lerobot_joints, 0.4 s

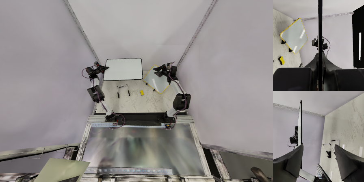R joints -2 94 77 6 -42 63, 464 -175 315, 74 66 -13, 13 -33 -93, 70. L joints 26 118 95 41 77 -104, 492 358 343, 63 -78 8, -10 1 99, 4. Camera -165 16 949, 50 2 -86, 1 -100 -2
{"right_j1.pos": -1.5, "right_j2.pos": 94.1, "right_j3.pos": 76.8, "right_j4.pos": 5.8, "right_j5.pos": -41.6, "right_j6.pos": 62.6, "right_grip.pos": 81, "left_j1.pos": 26.5, "left_j2.pos": 117.8, "left_j3.pos": 95.2, "left_j4.pos": 41.5, "left_j5.pos": 77.2, "left_j6.pos": -103.6, "left_grip.pos": 5}

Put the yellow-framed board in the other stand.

{"right_j1.pos": -8.2, "right_j2.pos": 88.4, "right_j3.pos": 68.1, "right_j4.pos": -3.5, "right_j5.pos": -43.9, "right_j6.pos": 50.1, "right_grip.pos": 90, "left_j1.pos": 26.5, "left_j2.pos": 117.4, "left_j3.pos": 95.3, "left_j4.pos": 41.4, "left_j5.pos": 76.9, "left_j6.pos": -103.5, "left_grip.pos": 0}
